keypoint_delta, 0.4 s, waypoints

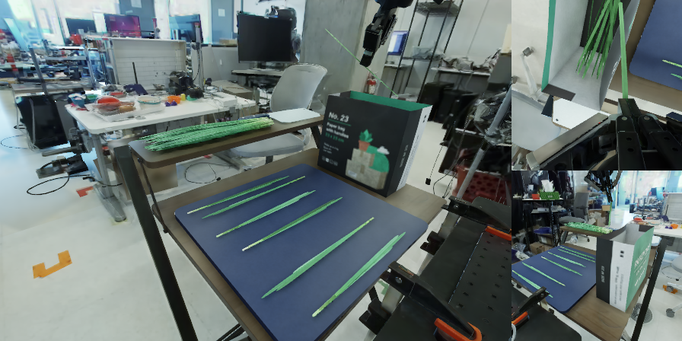R 261 34 645, -5 94 33, -58 24 -78, 5. Camera 361, 2 46 89, 100 -4 0

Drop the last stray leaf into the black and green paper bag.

R562516515487498504486493517
